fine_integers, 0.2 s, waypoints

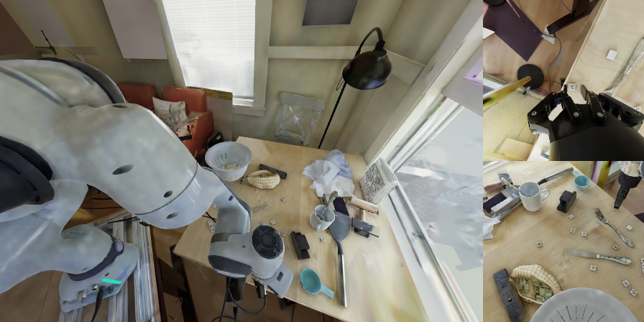R 427 -274 22, -1 0 -100, 40 92 0, 39. Camera 330 -358 709, 35 64 -68, 87 -49 -2
42714,-27423,2235,-6440,-30643,43,3917

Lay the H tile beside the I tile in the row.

42955,-27890,1397,-6735,-30626,76,3869
